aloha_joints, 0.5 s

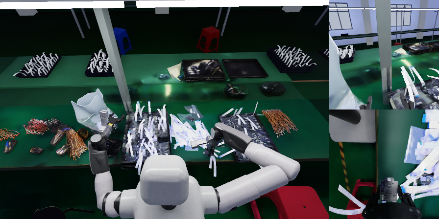R joints 135 68 -146 -117 23 37 68, 324 -299 70, -2 -2 -100, 100 1 -2, 40. L joints -11 25 -16 -107 -15 44 -29, 572 330 200, 94 -24 -24, -26 -97 -3, 70. Camera -99 20 1077, 63 -2 -78, -3 -100 0
[-0.187, 0.435, -0.271, -1.875, -0.262, 0.776, -0.509, 1.00, 2.356, 1.183, -2.550, -2.040, 0.402, 0.640, 1.187, 0.57]

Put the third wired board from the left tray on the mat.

[-0.187, 0.435, -0.271, -1.875, -0.262, 0.776, -0.509, 1.00, 2.153, 1.287, -2.464, -2.023, 0.290, 0.608, 1.138, 0.43]
